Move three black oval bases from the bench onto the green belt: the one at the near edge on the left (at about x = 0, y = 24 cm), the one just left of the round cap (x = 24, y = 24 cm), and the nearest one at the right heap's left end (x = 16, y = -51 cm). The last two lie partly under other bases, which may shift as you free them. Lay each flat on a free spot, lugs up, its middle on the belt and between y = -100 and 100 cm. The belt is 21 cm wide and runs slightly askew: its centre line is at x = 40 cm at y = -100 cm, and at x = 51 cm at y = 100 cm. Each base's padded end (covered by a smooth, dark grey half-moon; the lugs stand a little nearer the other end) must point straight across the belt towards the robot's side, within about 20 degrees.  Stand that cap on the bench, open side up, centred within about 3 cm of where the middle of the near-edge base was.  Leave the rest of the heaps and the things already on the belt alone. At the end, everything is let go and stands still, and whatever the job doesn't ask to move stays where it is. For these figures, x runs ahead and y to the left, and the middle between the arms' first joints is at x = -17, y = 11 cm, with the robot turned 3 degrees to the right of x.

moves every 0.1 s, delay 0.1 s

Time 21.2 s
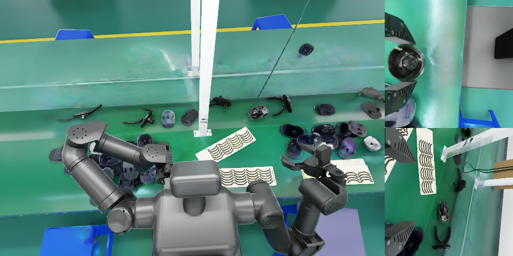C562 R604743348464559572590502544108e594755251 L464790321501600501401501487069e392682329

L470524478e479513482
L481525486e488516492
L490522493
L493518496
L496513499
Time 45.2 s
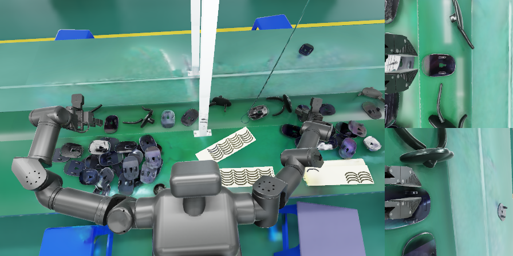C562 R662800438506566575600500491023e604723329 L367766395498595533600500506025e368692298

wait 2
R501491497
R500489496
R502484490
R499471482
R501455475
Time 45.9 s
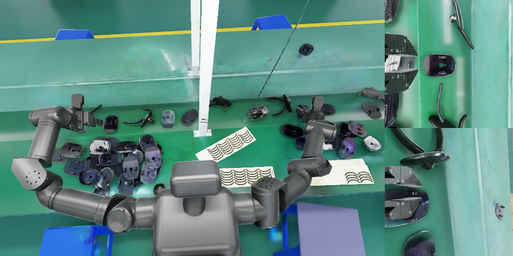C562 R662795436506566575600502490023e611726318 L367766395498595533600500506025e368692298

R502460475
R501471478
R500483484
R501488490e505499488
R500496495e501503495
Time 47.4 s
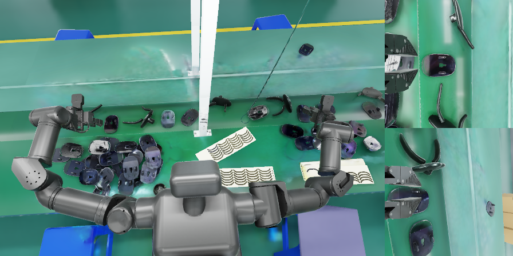C562 R661778426507566575600500491023e622723300 L367766395498595533600500506025e368692298

hold
hold
hold
hold
hold
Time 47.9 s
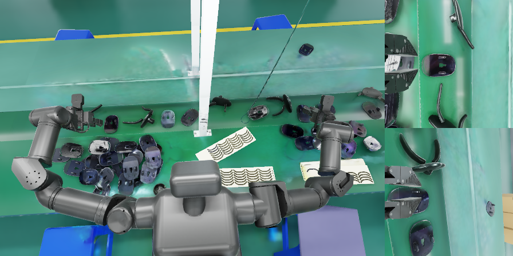C562 R661778426506566575600500491023e622723300 L367766395498595533600500506025e368692298

done
